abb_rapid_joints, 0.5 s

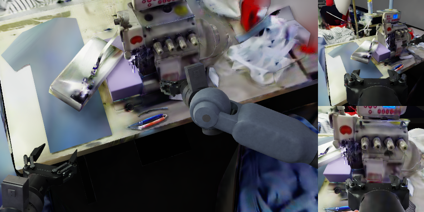R joints 4 51 -40 91 103 -29 57, 702 -173 133, 74 0 -67, 0 -100 0, 80. L joints -13 -10 49 -121 -91 27 -13, 546 193 232, 73 -42 -54, -50 -86 0, 81. Camera 133 79 1150, 43 -15 -89, -33 -94 0
T_ROB_R: MoveAbsJ [4.0,50.6,-39.9,90.8,102.5,-28.8,56.8], vmax, fine, tool0;
T_ROB_R: g_MoveTo 79.6;
T_ROB_L: MoveAbsJ [-13.2,-9.9,49.3,-120.8,-90.6,27.0,-12.6], vmax, fine, tool0;
T_ROB_L: g_MoveTo 81.4;

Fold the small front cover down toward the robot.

T_ROB_R: MoveAbsJ [4.1,52.5,-40.6,86.9,100.8,-28.4,54.4], vmax, fine, tool0;
T_ROB_R: g_MoveTo 80.8;
T_ROB_L: g_MoveTo 82.2;
